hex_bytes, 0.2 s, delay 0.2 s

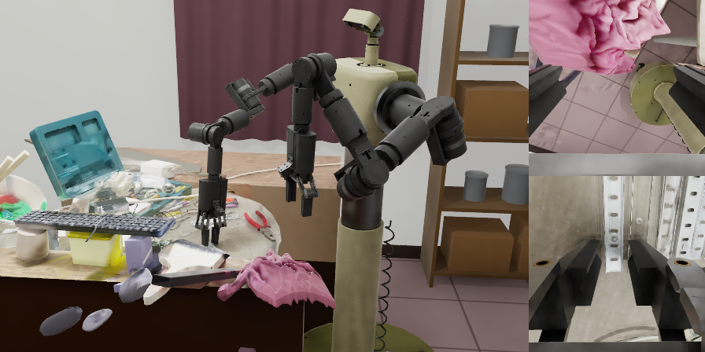R -175 836 1691, -7 99 -15, -78 -15 -61, 23. L 83 564 1311, -2 100 0, -35 -1 94, 78. Camera 857, 0 34 94, 100 0 0

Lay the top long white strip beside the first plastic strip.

80B81A78B800800800B03800800800800800800000
